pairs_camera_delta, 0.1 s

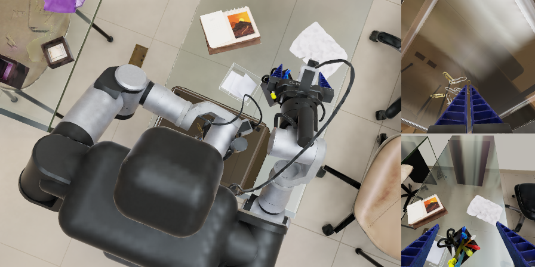R 268 -168 1189, 17 -75 63, 98 21 -2, 103. L 40 29 1393, 1 8 100, 37 93 -8, 7. Camera 1408, -1 -8 -100

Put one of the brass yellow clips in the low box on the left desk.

L: position x=+0 y=-1 z=-3 rotation rx=+0.1 ry=+0.0 rz=+0.0 grip=-2
